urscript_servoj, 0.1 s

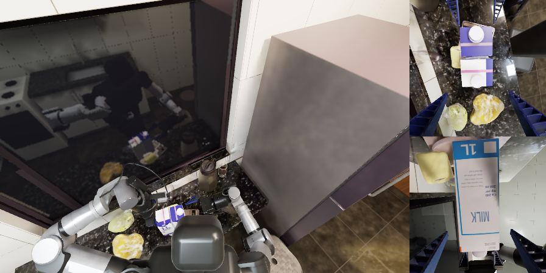R joints -37 -24 18 -80 -108 83 9, 313 52 184, -25 93 -26, -97 -26 1, 102. L joints 62 119 98 -126 125 81 110, 271 206 328, 7 -26 -96, -97 -26 0, 102. Camera -59 -53 1253, 67 0 -74, -1 -100 -2
servoj([-0.6386, -0.4263, 0.3223, -1.4030, -1.8866, 1.4482, 0.1520]) # right
rq_move(4) # right
servoj([1.0800, 2.0754, 1.7151, -2.2041, 2.1788, 1.4145, 1.9219]) # left
rq_move(4) # left

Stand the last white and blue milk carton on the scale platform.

servoj([-0.6494, -0.4780, 0.2791, -1.3972, -1.9281, 1.4966, 0.1538]) # right
rq_move(2) # right
rq_move(1) # left
